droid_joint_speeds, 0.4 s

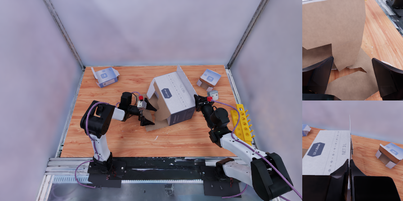R joints 22 65 23 47 1 0, 354 -167 220, 93 36 8, 36 -93 0, 2. L joints -15 108 41 35 78 32, 294 60 71, -7 -99 -11, -100 7 1, 87. Camera -146 34 953, 53 5 -85, 6 -100 -2

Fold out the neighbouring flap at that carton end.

[-0.03, -0.01, 0.01, -0.03, -0.07, 0.01, 1.00, 0.03, -0.01, 0.03, -0.11, 0.02, 0.07, 0.00]
